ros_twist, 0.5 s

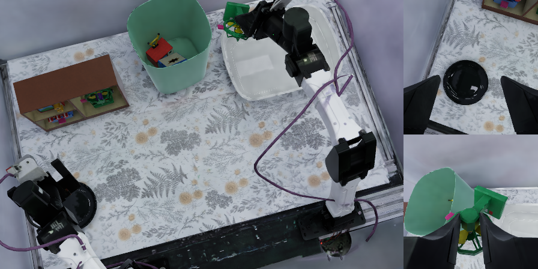R 585 -179 308, 89 38 -25, 21 -84 -51, 29. L 305 443 210, 71 24 -67, 33 -94 0, 92. Camera 57 88 1387, 22 -6 -97, -27 -96 0

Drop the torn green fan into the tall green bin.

right_twist: {linear: {x: 0.009, y: 0.106, z: 0.073}, angular: {x: -0.11, y: -0.26, z: 0.05}}
right_gripper: {position: 0.000}
left_twist: {linear: {x: 0.000, y: 0.000, z: 0.000}, angular: {x: 0.00, y: 0.00, z: 0.00}}
left_gripper: {position: 0.092}
